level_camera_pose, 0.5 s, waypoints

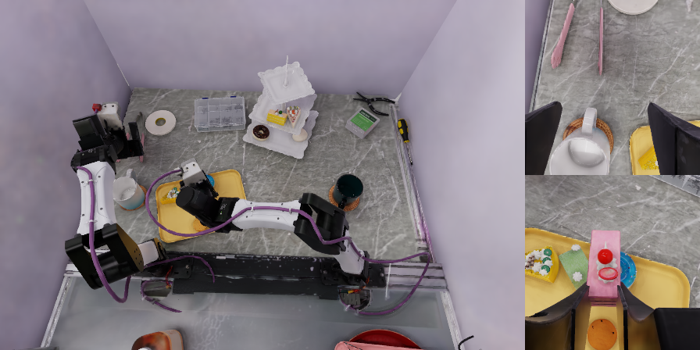R -194 844 406, -39 38 84, 88 -12 46, 25. L -417 779 504, -10 64 76, 99 0 13, 82. Camera 972, 1 89 46, 100 -1 0
R452711351461538584588488546025 L396695376490564576599500513082

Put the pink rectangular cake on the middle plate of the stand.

R492694383462548579588493547013
